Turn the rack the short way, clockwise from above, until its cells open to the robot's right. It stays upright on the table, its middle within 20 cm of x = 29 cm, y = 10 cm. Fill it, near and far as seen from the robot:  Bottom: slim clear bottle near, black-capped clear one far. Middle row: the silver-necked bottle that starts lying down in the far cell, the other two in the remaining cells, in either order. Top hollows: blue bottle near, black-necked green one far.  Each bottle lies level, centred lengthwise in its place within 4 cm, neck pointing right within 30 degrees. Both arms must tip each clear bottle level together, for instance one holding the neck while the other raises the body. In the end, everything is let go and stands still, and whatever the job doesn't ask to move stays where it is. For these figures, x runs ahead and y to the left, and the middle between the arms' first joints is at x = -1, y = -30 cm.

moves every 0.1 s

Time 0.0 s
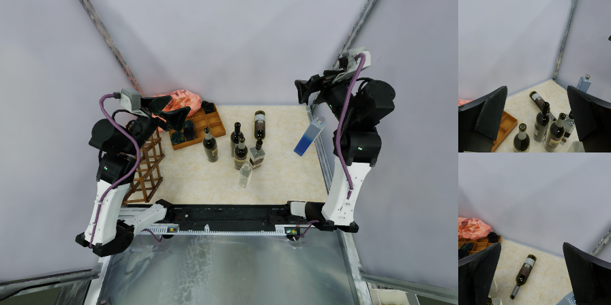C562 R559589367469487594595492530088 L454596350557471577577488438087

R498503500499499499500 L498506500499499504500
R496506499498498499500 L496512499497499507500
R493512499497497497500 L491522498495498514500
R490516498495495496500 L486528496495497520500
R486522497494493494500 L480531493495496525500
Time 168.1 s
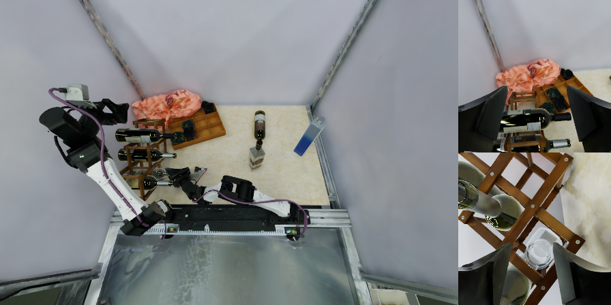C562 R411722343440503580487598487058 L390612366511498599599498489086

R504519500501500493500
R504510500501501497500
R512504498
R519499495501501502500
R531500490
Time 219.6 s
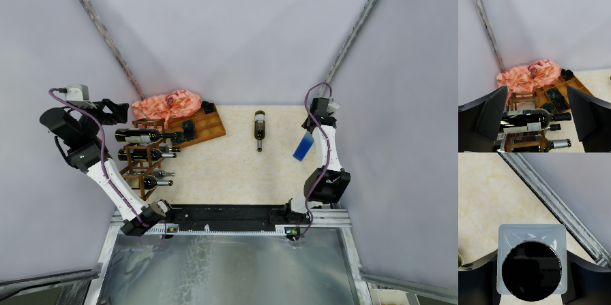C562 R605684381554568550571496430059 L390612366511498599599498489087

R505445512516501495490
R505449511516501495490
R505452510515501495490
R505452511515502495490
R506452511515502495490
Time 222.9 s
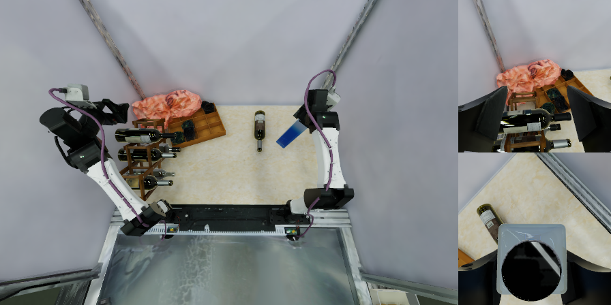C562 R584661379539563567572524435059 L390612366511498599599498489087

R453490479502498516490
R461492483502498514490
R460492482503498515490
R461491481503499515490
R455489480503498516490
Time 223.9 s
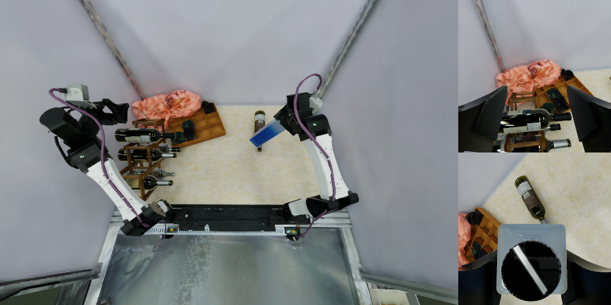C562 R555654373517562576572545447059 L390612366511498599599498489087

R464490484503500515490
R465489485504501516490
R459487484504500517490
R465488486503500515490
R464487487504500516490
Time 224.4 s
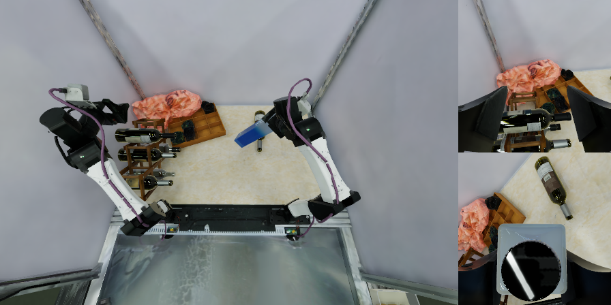C562 R540651369506561579569555453059 L390612366511498599599498489087

R465486487504501516490
R459486486504500517490
R465487489504500516490
R464485490504500518490
R463483492505501518490
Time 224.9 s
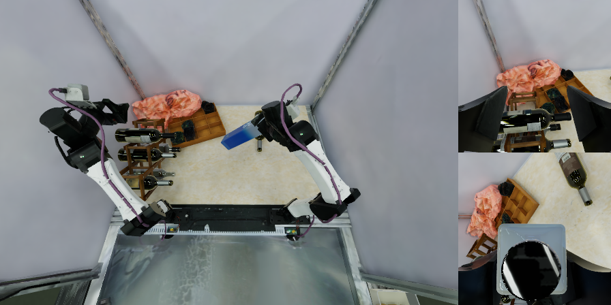C562 R527650364496559581566562458059 L390612366511498599599498489087

R456480491506501520490
R461482494505501519490
R459482495505501520490
R459482497504502520490
R452482496504501521490
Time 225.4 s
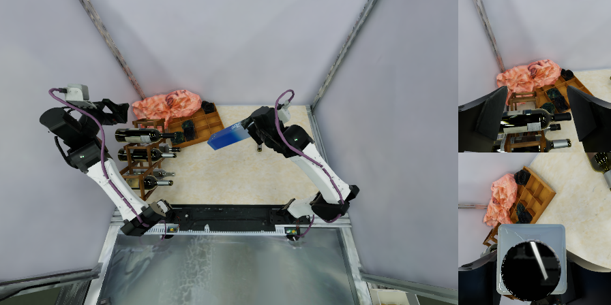C562 R516647360487555583561570463059 L390612366511498599599498489087

R457485498503501519490
R454486499503500520490
R453486499502501520490
R448484497503501522490
R454486498502501520490
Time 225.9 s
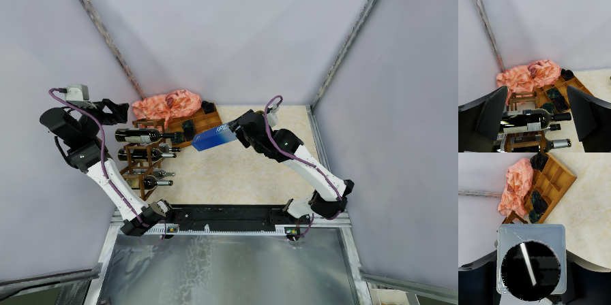C562 R502644356476550583555577469059 L390612366511498599599498489087

R452486498501501521490
R452485498501501522490
R447483496501501523490
R455483497501501521490
R453482496501501522490
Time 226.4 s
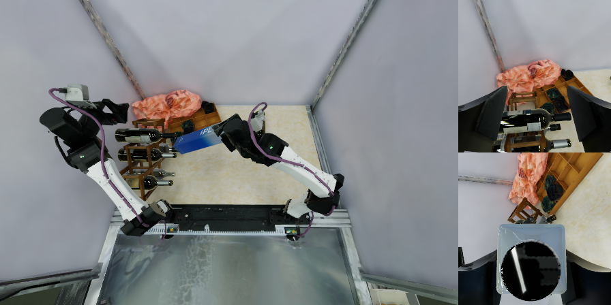C562 R485645352466546582548583473059 L390612366511498599599498489087

R453481496501501523490
R448478494501501525490
R457478496500502523490
R454479496500501524490
R454478496500501524490
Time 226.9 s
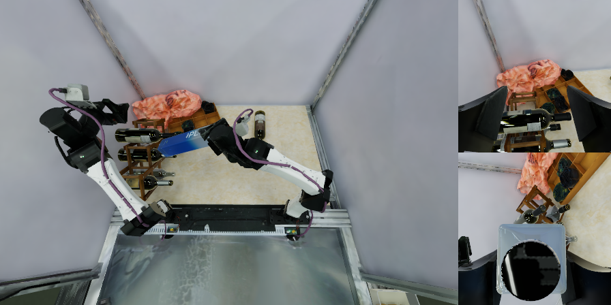C562 R472645349459542581542588476059 L390612366511498599599498489087

R449477495500501526490
R443478492499500527490
R441479491498500527490
R443479491498500527490
R445478493498501527490
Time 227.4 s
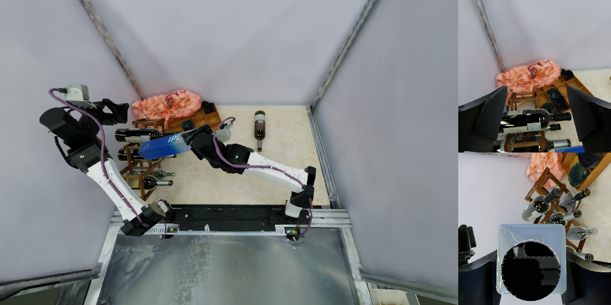C562 R455648346453538580535591477059 L390612366511498599599498489087

R446478494498501527490
R448477495498502527490
R448478496497502527490
R448480495497501527490
R450481495497501526490
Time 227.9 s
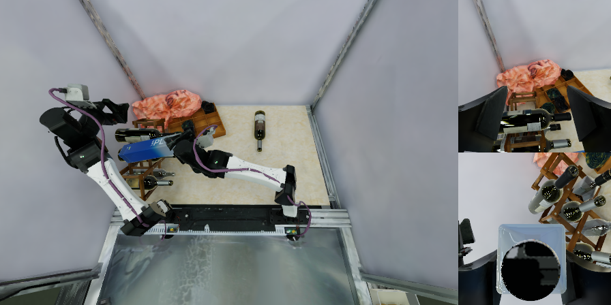C562 R436653344447533578526594478059 L390612366511498599599498489087

R450484495497501525490
R452485495496501524490
R455484495496501524490
R467479496496501523490
R473477497497501522490
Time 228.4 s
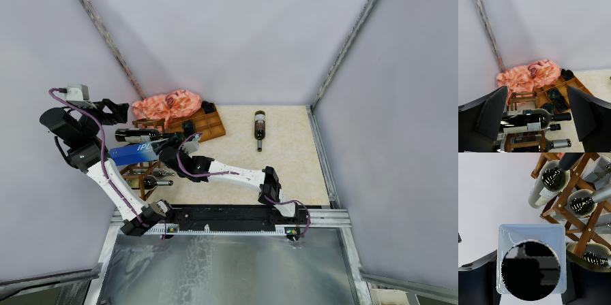C562 R420660343445531577522595478059 L390612366511498599599498489087

R477474497497501522490
R477471497497501523490
R477470497497501523490
R480472495496501522490
R484471495496501521490
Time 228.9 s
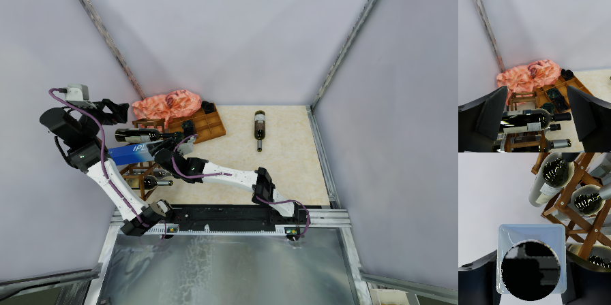C562 R414663344444529577519596478059 L390612366511498599599498489087

R486471495496501520490
R487471496497501520490
R487471496497501520490
R486473496496501520490
R487473496496501519490
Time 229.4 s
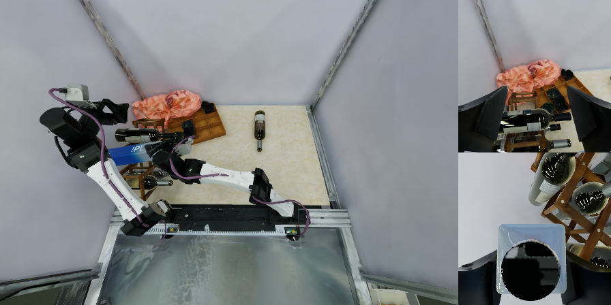C562 R412664344443528577517596478059 L390612366511498599599498489087

R489471495496501519490
R492470495496501519490
R494469495496501518490
R494468495496501519490
R494468496496501518490
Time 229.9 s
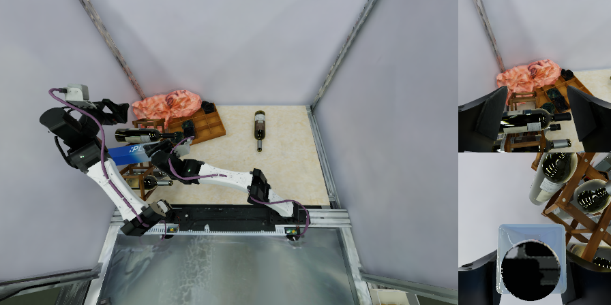C562 R410664343443527577515596477059 L390612366511498599599498489087

R495470496497501517490
R496474497497501515490
R497481499498501512490
R499489501499501507490
R500493502500500504490
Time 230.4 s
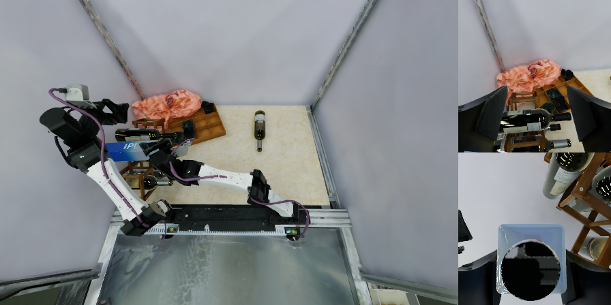C562 R408658342440522577503597475059 L390612366511498599599498489087

R501495502
R501496502
R501497501
R501497501
R501498501
R501498501
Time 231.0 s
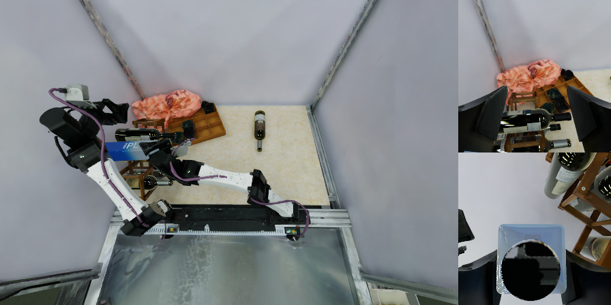C562 R408658342440521577502597475059 L390612366511498599599498489087

R501498501
R501496501
R501493501
R501491500
R501491499
R499496499501500504490
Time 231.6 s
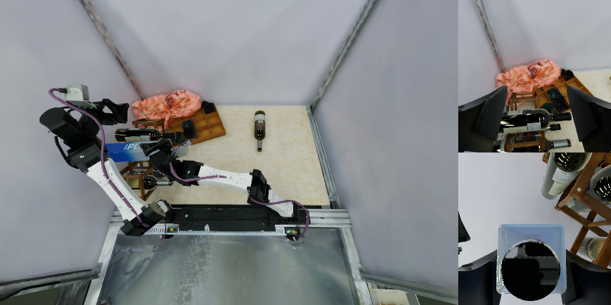C562 R408660342440522577503597475059 L390612366511498599599498489087

R498501500501500507490
R496510501501500509490
R497514502501501510490
R497510501501501513490
R497502501501501516490
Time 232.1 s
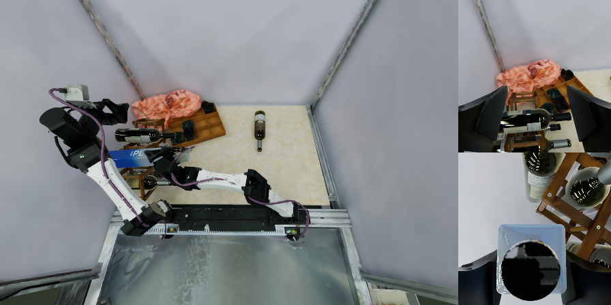C562 R406675342440523577504597475059 L390612366511498599599498489087

R497501502501501517490
R497502502501501516490
R497499501500501514490
R497503501500501510490
R496507501499501508490
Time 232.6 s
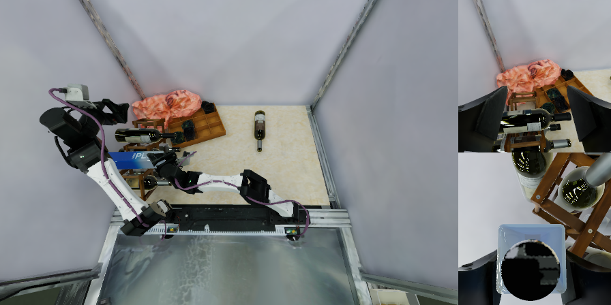C562 R406680342439516578496597476059 L390612366511498599599498489087

R496512502499501507490
R496518501498501504490
R496523501498501503490
R496524501
R496526502
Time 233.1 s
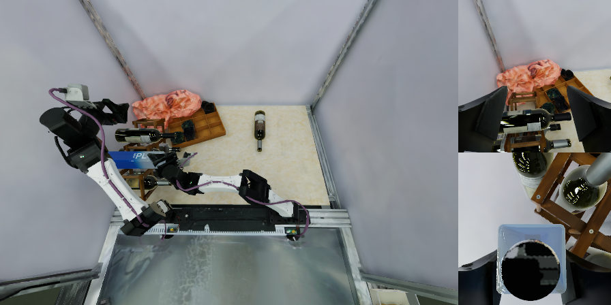C562 R406681342439514578492597477059 L390612366511498599599498489087

R496527502498501500490
R495528502
R495529501
R495528501
R495528501
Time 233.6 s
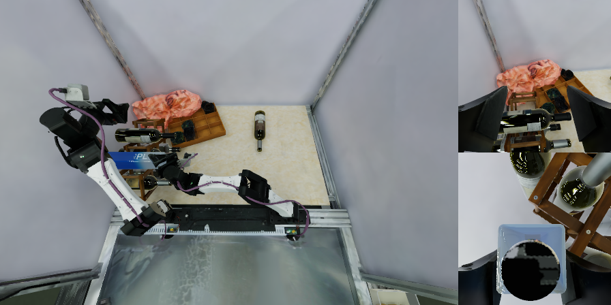C562 R406682342439513578492597477059 L390612366511498599599498489087

R495527502
R495527502
R495525501
R497519501
R499508501
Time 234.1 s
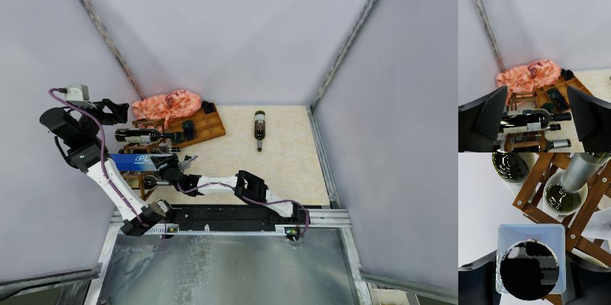C562 R405689343440515578492597475059 L390612366511498599599498489087

hold
hold
hold
R500498500500500500529
R500498500500499500529
